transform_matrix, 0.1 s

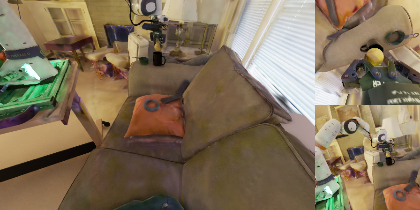R 746 213 397, 11 7 -99, -52 86 0, 64. Camera 355 -744 685, 28 68 -68, 93 -37 1
matrix: -0.848 -0.519 0.112 0.746 -0.514 0.855 0.066 0.213 -0.130 -0.002 -0.991 0.397; gripper: 0.064

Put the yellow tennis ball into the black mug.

matrix: -0.841 -0.529 0.112 0.747 -0.525 0.849 0.070 0.226 -0.132 0.000 -0.991 0.398; gripper: 0.025
